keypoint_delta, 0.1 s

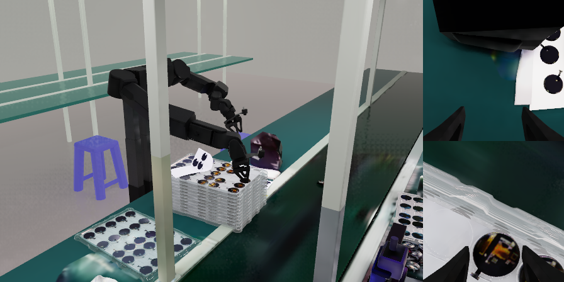R 141 689 1441, 30 95 -1, -6 1 -100, 50. L 153 695 2051, 47 86 -21, -40 -1 -91, 56. Camera 861, 0 34 94, 100 0 0

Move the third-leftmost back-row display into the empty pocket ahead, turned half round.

R501501500497502495499501504 L500500500498500496502500504
